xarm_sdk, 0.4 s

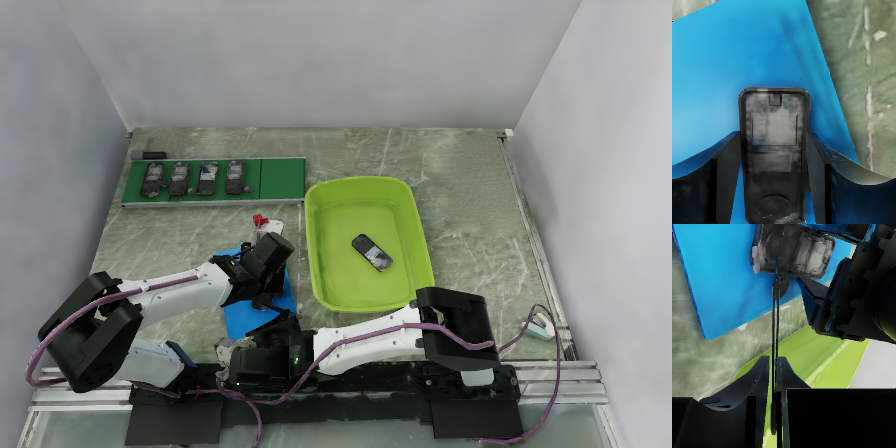R 121 91 88, 70 33 -63, 61 19 77, 5. L 239 142 39, 63 -3 -77, -11 -99 -4, 46. Camera -184 8 942, 53 -3 -85, -2 -100 2
right.set_servo_cartesian([120.8, 91.2, 88.3, 129.3, -4.0, 112.3])
right.set_gripper_position(47)
left.set_servo_cartesian([238.8, 141.9, 38.8, -176.9, -39.1, -8.1])
left.set_gripper_position(448)

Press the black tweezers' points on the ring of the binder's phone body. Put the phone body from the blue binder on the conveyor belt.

right.set_servo_cartesian([123.9, 89.7, 92.3, 128.5, -3.2, 111.7])
right.set_gripper_position(0)
left.set_servo_cartesian([238.8, 142.0, 39.0, -176.8, -39.0, -8.0])
left.set_gripper_position(289)
